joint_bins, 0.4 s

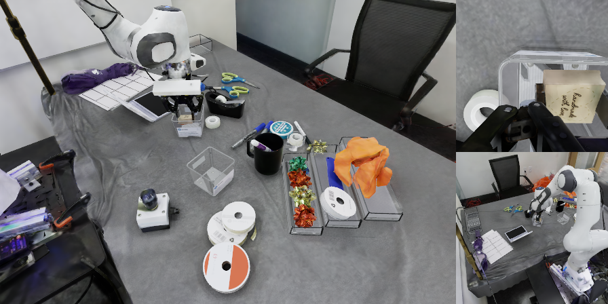R joints -15 33 15 -120 -17 150 -42, 569 10 62, -2 0 -100, -79 61 2, 48. Camera 267 -716 612, 39 62 -68, 82 -58 -5

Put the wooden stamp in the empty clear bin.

129 131 126 128 127 131 129 22
